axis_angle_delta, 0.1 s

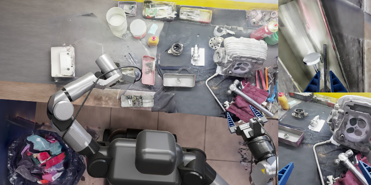R 248 -415 223, 77 30 -57, 39 -92 4, 101. L 383 192 27, 0 0 -100, -98 17 0, 14. Camera 246 44 1403, 4 0 -100, 8 -100 0

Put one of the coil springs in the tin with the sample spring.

left position: -0.1 -0.1 1.1; rotation: -0.01 0.89 -0.47 0.3; gripper: 1.3
